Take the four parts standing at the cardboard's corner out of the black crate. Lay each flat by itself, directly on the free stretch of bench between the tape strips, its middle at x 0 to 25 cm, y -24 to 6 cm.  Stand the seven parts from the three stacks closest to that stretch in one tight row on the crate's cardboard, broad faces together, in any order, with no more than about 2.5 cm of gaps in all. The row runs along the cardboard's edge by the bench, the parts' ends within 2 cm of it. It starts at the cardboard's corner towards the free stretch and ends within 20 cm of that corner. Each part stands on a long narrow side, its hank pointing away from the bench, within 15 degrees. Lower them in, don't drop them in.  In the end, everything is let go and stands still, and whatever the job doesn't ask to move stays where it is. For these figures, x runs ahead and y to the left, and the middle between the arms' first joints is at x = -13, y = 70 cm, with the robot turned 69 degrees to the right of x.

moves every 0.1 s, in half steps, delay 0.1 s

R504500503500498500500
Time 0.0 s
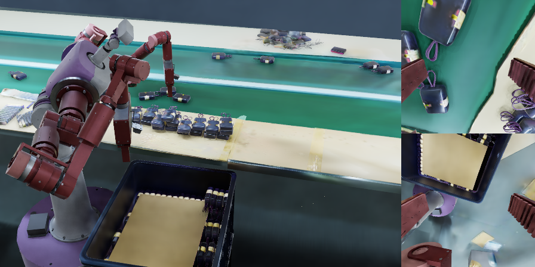C534 R446706530499600502512502401092e415677459 L462777754500600499514499401092e407759796

R511498508503496496500
R523498524503482496500
R537498538503470494500
R554510559505452493500
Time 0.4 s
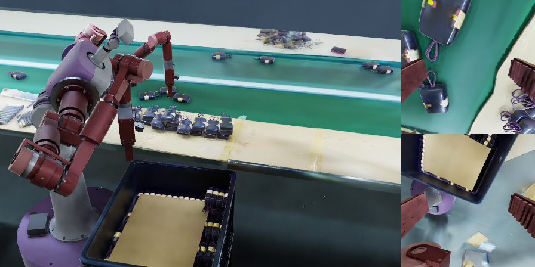C534 R449706533498600502523503403092e418674461 L462777754500600499514499401092e407759796

R568522575507436491500e535456523
R575554582506426489500e539464524
R578582586506420487500
R578606588506418487500
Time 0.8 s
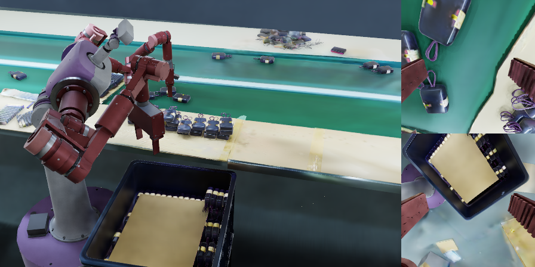C534 R463715549502600508569505428092e427667466 L462777754500600499514499401092e407759796

R580622589504416484500
R580628589503416482500
R578628590503416482500
R578622590503416482500
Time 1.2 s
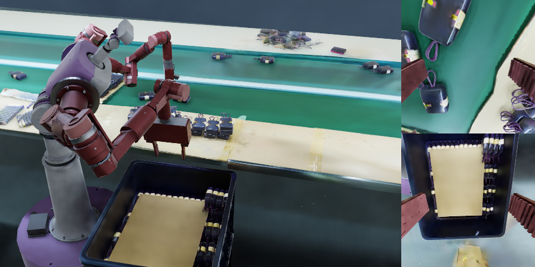C534 R479741569506599514599496487092e443668474 L462777754500600499514499401092e407759796

R580614591501418480500e591516566
R580606591501418478500e588520572
R580598591500416476500
R571588581500418476500
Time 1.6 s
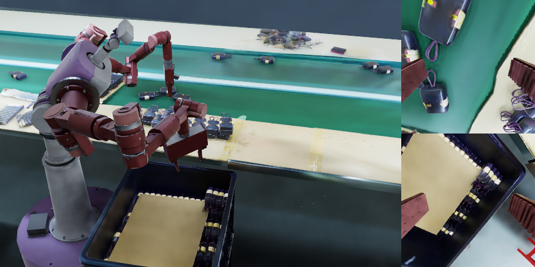C534 R495766588509598520584482551092e462673487 L462777754500600499514499401092e407759796

R564580574500420476500
R548570556499432478500
R531562537499442480500
R519552519498460484500
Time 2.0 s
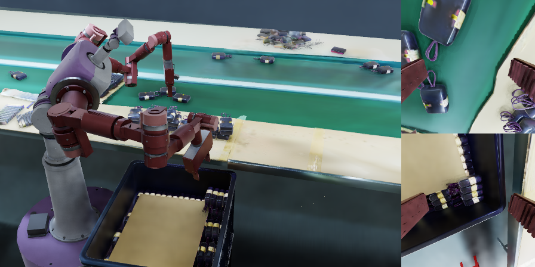C534 R507784601512596525539472588092e474682498 L462777754500600499514499401092e407759796

R511544510499476490500
R509534505501486494500
R508526503
R508516503
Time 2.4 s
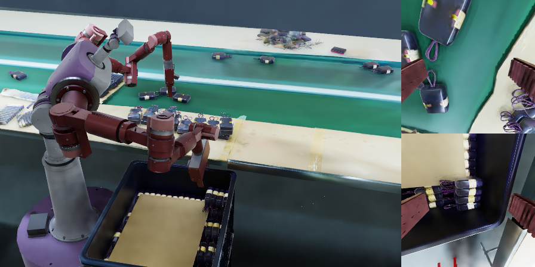C534 R507794603513596527521471593092e476687500 L462777754500600499514499401092e407759796

R508508503
R510500503
R510496503
R508494503
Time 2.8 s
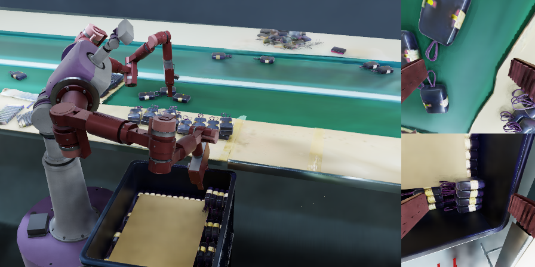C534 R507796603512596527521471593092e477689501 L462777754500600499514499401092e407759796

R508494503
R510494503
R506496503
hold
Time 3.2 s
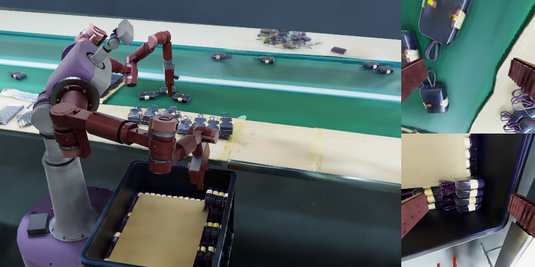C534 R508796603513595527521471593092e477689501 L462777754500600499514499401092e407759796

hold
R503508505
R507516509
R508538517
R511558524
R510562526
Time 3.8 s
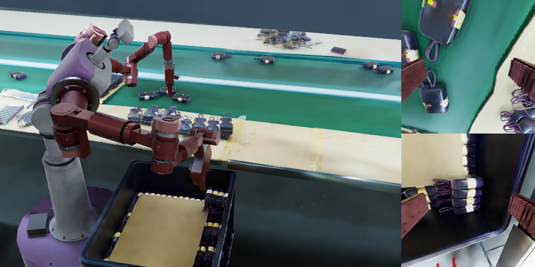C534 R510801606514595527521470593092e479692504 L462777754500600499514499401092e407759796

R510562526
R507556519
R504548513
R503538507
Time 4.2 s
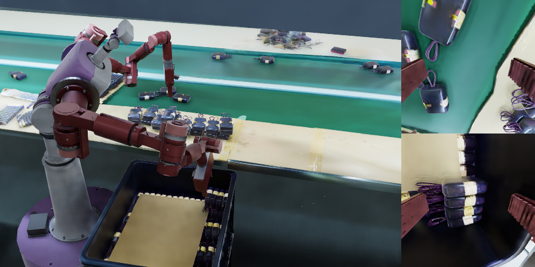C534 R512814610514595527521470593092e482699510 L462777754500600499514499401092e407759796

R500530502
R498518500
R498512500
R500506502
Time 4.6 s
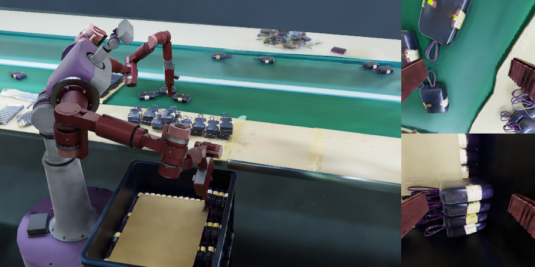C534 R512819611514595527521470593092e483703512 L462777754500600499514499401092e407759796

hold
hold
hold
R500506502
R502512502
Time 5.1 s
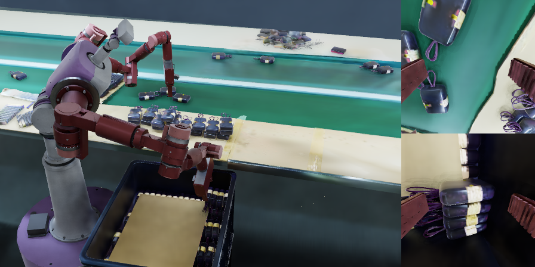C534 R512820611514595527521470593092e483703513 L462777754500600499514499401092e407759796

R501522506
R501530508
R501534506
R499534504
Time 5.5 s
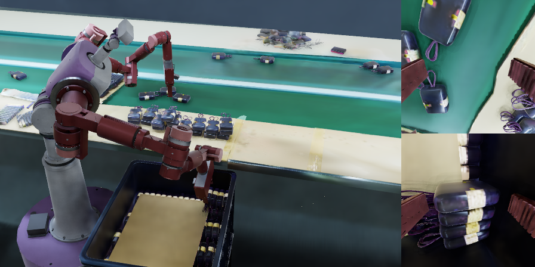C534 R513825612514595527521470593092e484706515 L462777754500600499514499401092e407759796

R498526500
R499518494
R496506483
R496498473
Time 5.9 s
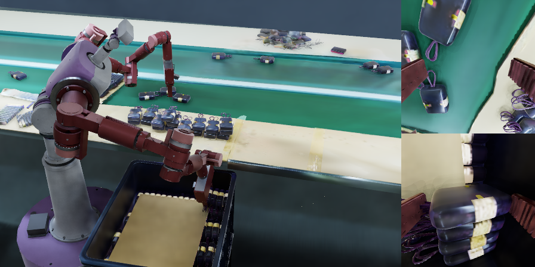C534 R513830612514595528521470593092e484709515 L462777754500600499514499401092e407759796

R495496467494500499500
R493496465488500500500
R495496469484500498500
R496494475483500491500
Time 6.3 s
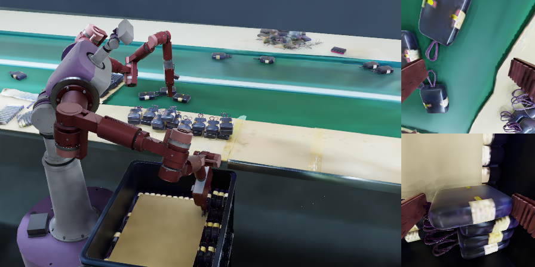C534 R511830605514597522521476595092e484707514 L462777754500600499514499401092e407759796

R498492488482498485500
R502490498479498481500
R503492507484498484500
R502494510492498489500
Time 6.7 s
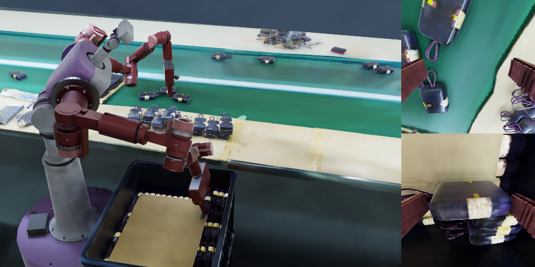C534 R511828602524597508519487597092e486703520 L462777754500600499514499401092e407759796

R499498504495500493500
R500498500
R500500500
hold
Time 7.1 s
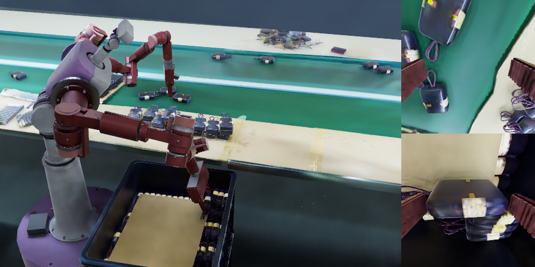C534 R511828603529596505519489598092e488703525 L462777754500600499514499401092e407759796

hold
R500504500495502491500
R498508500489502482500
R498510502482502473500
R498512502479506466500
R495510505482504471500
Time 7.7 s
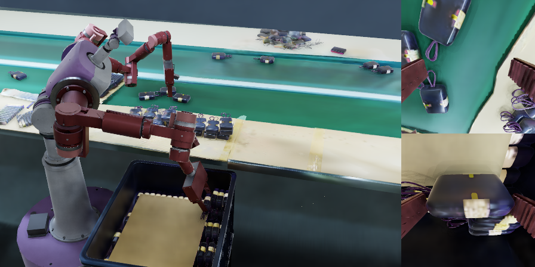C534 R512829602544590494521496598092e489705534 L462777754500600499514499401092e407759796

R495508507487502478500
R497506504494500489460
R497504504498500498460
R500500500500500500460
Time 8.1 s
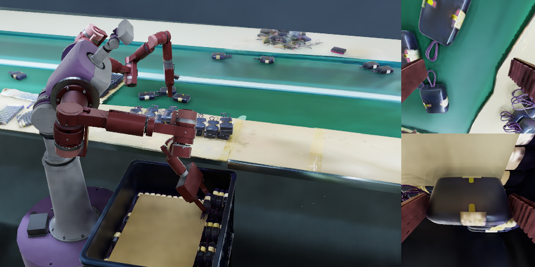C534 R511830603556582487522501597087e490710546 L462777754500600499514499401092e407759796

R500500500500500500460
R500500500500500500460
hold
R502486500
R504474503
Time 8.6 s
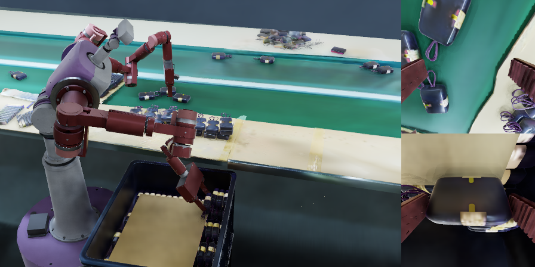C534 R511830603556582486522501597087e490709546 L462777754500600499514499401092e407759796

R502434502
R502396502
R506380501502502498490
R504376501504504499490
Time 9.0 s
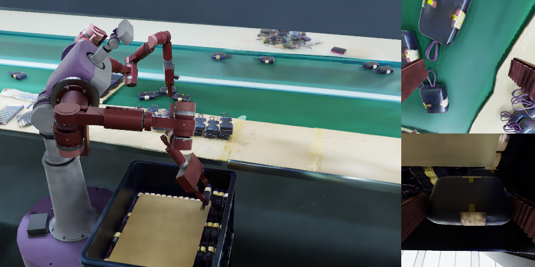C534 R511814603555582486522501597087e490699543 L462777754500600499514499401092e407759796

R510374503513516494490
R516372504524526489490
R542378516537538485490
R571384527549550481490e485454467
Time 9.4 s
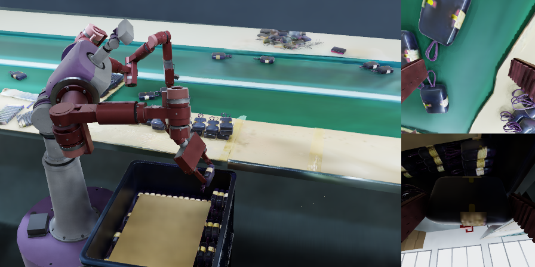C534 R513788605558581489537486592087e488684535 L462777754500600499514499401092e407759796

R599426539558556480490e493490479
R622464550563558481490
R629488556569556486490
R635498555570556488490
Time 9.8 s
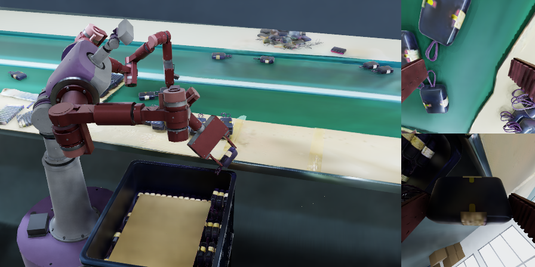C534 R536774614566575498565444552087e487684531 L462777754500600499514499401092e407759796

R633502554572554493490
R631502558574552495490
R633502558575550497490
R635504558579548500490
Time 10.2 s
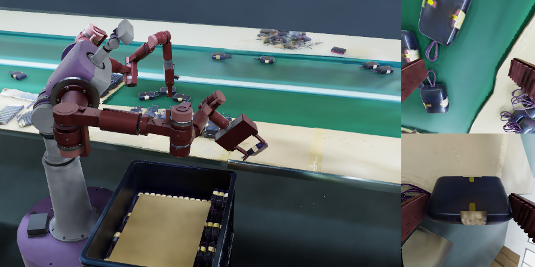C534 R566773626572569510569430484087e489700534 L462777754500600499514499401092e407759796

R633514556580546506490e502564553
R631524556580544508490e498562570
R618528552575540509490
R604534550573536513490
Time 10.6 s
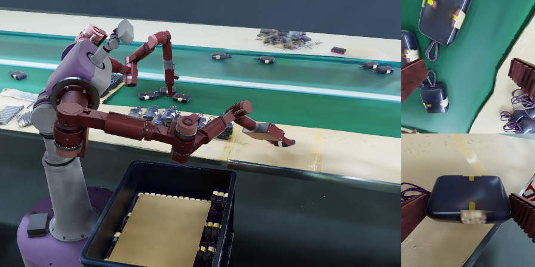C534 R596776639576561524554461425087e489714546 L462777754500600499514499401092e407759796

R572530535557526512490
R541526526541518510490
R518520513523510506490
R503514507510504501490
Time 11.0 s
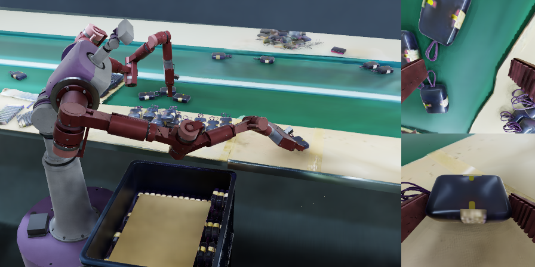C534 R611781645577556532540497408087e487722559 L462777754500600499514499401092e407759796

R502508502
R500504502
hold
hold
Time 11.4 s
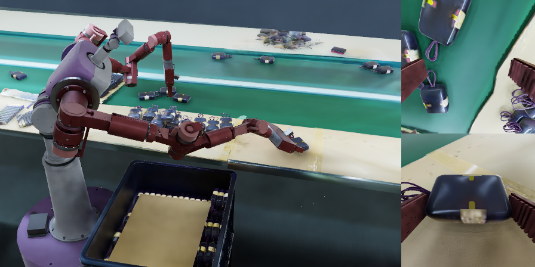C534 R611783645577555532539500408087e487723560 L462777754500600499514499401092e407759796

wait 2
R500504500
R498510498
R496516499498500502490
R498520500
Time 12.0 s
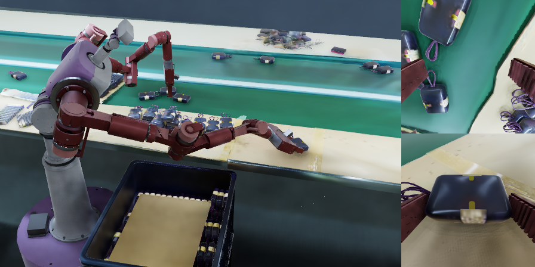C534 R610784645577555532539500408087e486724561 L462777754500600499514499401092e407759796

R498516500498500502490
R498510500
R498506500498500500514
R500502500498500500506
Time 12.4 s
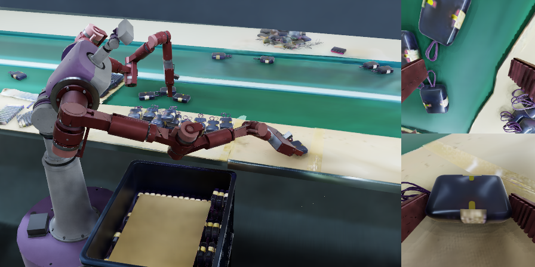C534 R610787645576557531539499408088e486725562 L462777754500600499514499401092e407759796

hold
hold
hold
hold
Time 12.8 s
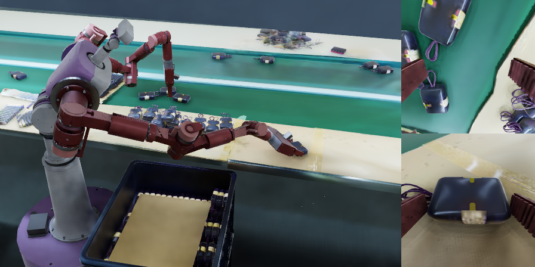C534 R610788645576557531539498408093e486724562 L462777754500600499514499401092e407759796

R496490497
R495478495
R489464492
R483452489
R466452483490494499500
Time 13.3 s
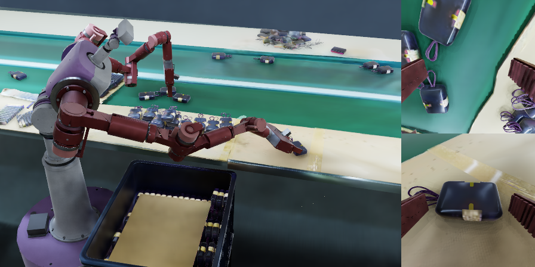C534 R607782645576557531539499408093e487723557 L462777754500600499514499401092e407759796

R449456476480488499500
R419468462462476500500
R392480452445466500500
R377492443437452501500
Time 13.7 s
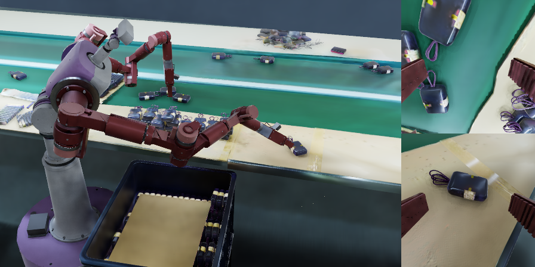C534 R593775639572564528552478417093e488715542 L462777754500600499514499401092e407759796

R369498440431442504500
R368500438434438506500e492414432
R367498440438434507500e487416439
R365498440444430508500
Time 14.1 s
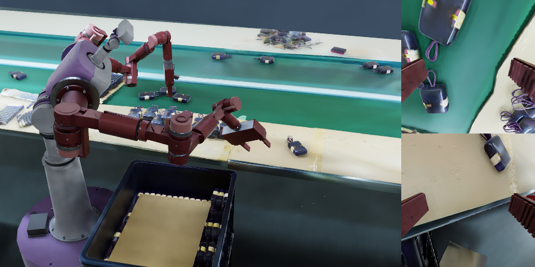C534 R563774627558579522581450469093e487700526 L462777754500600499514499401092e407759796

R365498443450426511500
R367498442458426510500
R369498444464424509500
R390506451473422508500
